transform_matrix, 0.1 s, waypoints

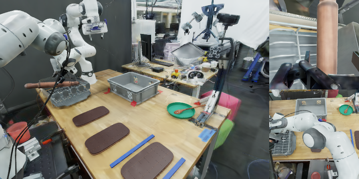R 260 720 167, -59 45 -67, -1 83 56, 78. Camera 219 -526 546, 51 75 -43, 81 -58 -5
matrix: -0.806 -0.008 -0.592 0.260 -0.338 0.828 0.448 0.720 0.487 0.561 -0.670 0.167; gripper: 0.078

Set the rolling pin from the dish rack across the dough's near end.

matrix: -0.808 -0.007 -0.589 0.258 -0.334 0.829 0.449 0.742 0.485 0.560 -0.671 0.135; gripper: 0.079
